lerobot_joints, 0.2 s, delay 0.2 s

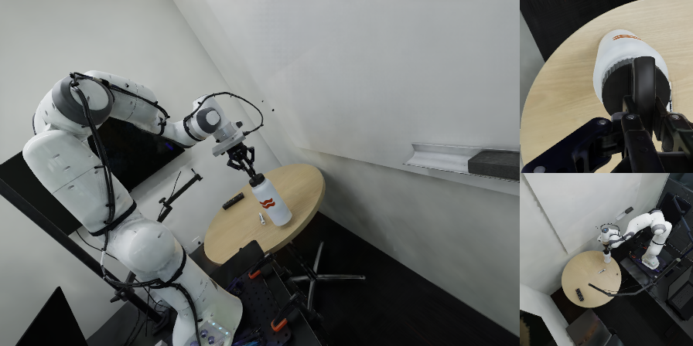R joints 27 3 19 -130 -1 131 -24, 360 370 297, -2 -2 -100, -94 35 1, 17. Camera 246 -612 647, 13 92 -36, 78 -32 -53
{"j1.pos": 27.0, "j2.pos": 3.1, "j3.pos": 18.8, "j4.pos": -129.7, "j5.pos": -0.8, "j6.pos": 131.2, "j7.pos": -24.1, "grip.pos": 20}

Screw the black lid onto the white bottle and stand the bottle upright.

{"j1.pos": 26.3, "j2.pos": 1.5, "j3.pos": 18.5, "j4.pos": -132.5, "j5.pos": 0.0, "j6.pos": 134.2, "j7.pos": -26.4, "grip.pos": 0}
